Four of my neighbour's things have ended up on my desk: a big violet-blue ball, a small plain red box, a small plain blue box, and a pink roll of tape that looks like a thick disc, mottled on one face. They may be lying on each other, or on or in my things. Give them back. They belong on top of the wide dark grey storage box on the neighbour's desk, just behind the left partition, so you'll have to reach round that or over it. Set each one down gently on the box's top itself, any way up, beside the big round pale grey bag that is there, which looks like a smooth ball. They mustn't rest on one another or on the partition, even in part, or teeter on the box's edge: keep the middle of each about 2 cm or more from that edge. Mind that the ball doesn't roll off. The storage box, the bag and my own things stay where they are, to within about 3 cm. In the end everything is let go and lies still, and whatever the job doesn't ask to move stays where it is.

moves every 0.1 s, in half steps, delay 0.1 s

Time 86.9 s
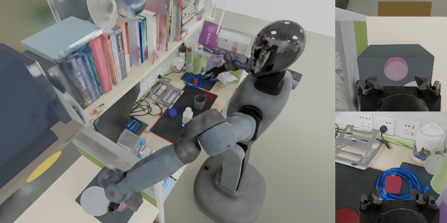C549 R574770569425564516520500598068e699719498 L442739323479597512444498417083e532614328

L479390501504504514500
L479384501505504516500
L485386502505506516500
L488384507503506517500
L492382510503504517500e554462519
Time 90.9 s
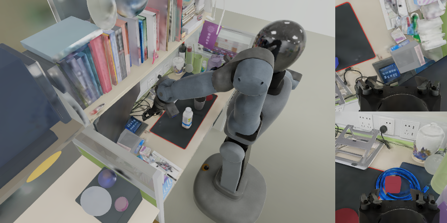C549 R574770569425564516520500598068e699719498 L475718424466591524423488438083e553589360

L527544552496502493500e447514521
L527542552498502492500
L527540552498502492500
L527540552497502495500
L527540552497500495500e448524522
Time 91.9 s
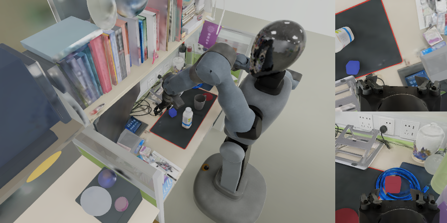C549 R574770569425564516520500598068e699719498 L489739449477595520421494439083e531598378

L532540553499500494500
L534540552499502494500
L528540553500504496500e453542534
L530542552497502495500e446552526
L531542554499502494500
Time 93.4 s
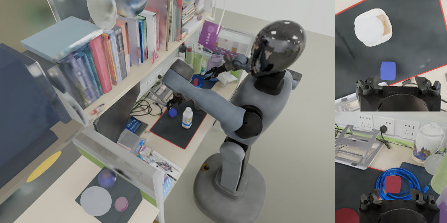C549 R574770569425564516520500598068e699719498 L509765482486597518418499443083e506629401

L509510515e474542495
L508510514
L507508512
L506506510e486528499
L507506512e482536497
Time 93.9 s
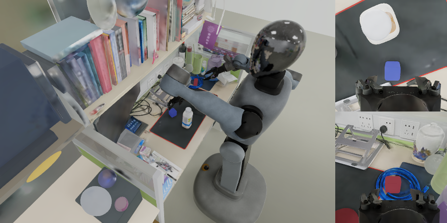C549 R574770569425564516520500598068e699719498 L510767485486597518417498444083e503635402

L508508509
L506504506
hold
hold
hold
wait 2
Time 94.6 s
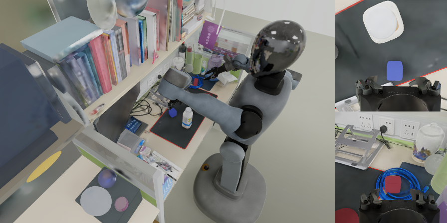C549 R574770569425564516520500598068e699719498 L511768486487598518417499444083e502639402

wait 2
R491508501 L498510504
R483516503 L495522508
R479518504 L495528508
R483514506e497484525 L493526504e483542496
R482516504e497478530 L495526503e480548491
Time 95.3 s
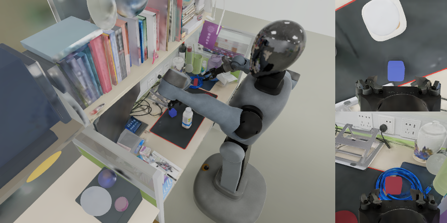C549 R570773570424563516521500598068e697720500 L510773487486597518417499444083e501643404

R483522503499502498500 L499528506
R480522503 L498526508
R477518505e488492526 L495526508
R479520504e490486530 L493528504e489542497
R482518504 L493530504e487548494
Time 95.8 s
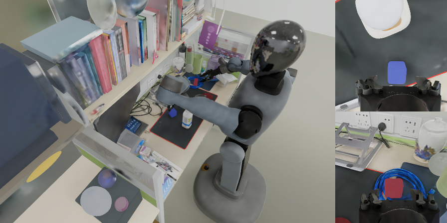C549 R565778571425564516522501598068e695718506 L510779489486597518417499444083e498651404

R480518505 L496528505
R478516506 L496528505
R480516505e486494523 L496528505
R482514504e489488523 L497526502e493538497
R486516504 L495524503e491540494
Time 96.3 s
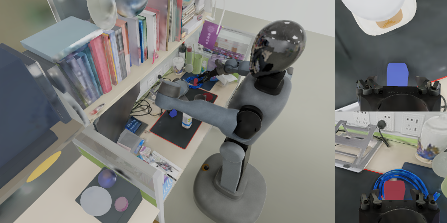C549 R560782572425564516522501598068e691717510 L509786491486597518417499444083e497659405

R484516505 L498522504
R490508504500500500460 L498512501500500500460
R496502500500500500460e497494507 L500504500500502500460
R498500501500500500460 L500502500500502500460
R500502500500500500460 L501502497500500500460
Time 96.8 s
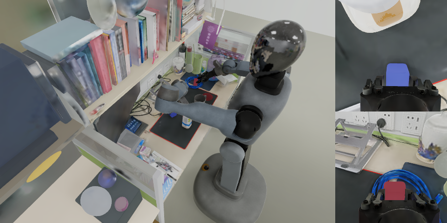C549 R558784573425564516521501598041e690717512 L508789491487597518417499444043e496664404

R500502500500500500460 L501502497500500500460
R500502500500500500460 L501502497499500498461
L501502497499500498461
L501502497500500500461
R500484500 L501484497
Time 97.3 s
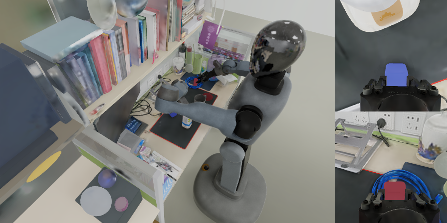C549 R558784573425564516521501598041e690716513 L508789491487597518417499444040e496663404

R500466500 L501466497
R497436499 L498438504e495480477
R497420499e518450522 L497420507e496472474
R496446500e511458519 L500448507
R497482499 L500480507
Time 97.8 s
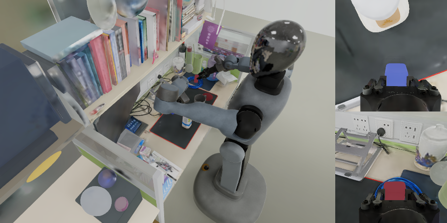C549 R558772573425564516522500598041e692711515 L508777491487597518417499444040e495659400

R500500496
hold
hold
hold
hold
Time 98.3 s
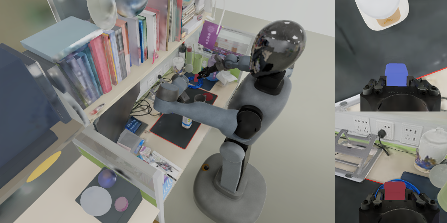C549 R558772573425564516522501598041e693710516 L508777491487597518417499444040e495657398

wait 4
L490478487
L480456475499498503490
L461438456499496506490
L459434441500498507490
L453430430501498509490
L456432424499498510490
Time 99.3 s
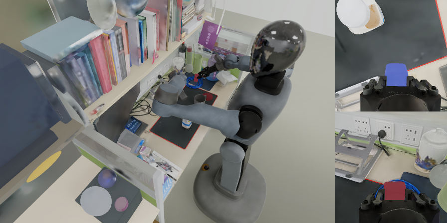C549 R558772573425564516522501598041e693710516 L499761479482597517419495442040e495648385

L455430422500498512490
L458430420500500512490
L458430420498500513490e524448413
L457428423499500514490e530450416
L456426424499500514490
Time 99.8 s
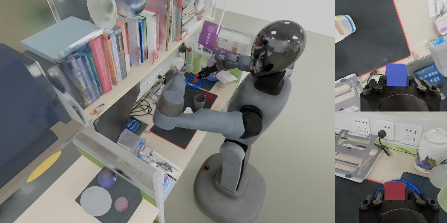C549 R558772573425564516522501598041e693710516 L486742458471594517420486441040e499638361

L455428422498500515490
L457428426499500517490
L458428427499500517490
L457428426498500515490e549476423
L456426424498498515490e553476425
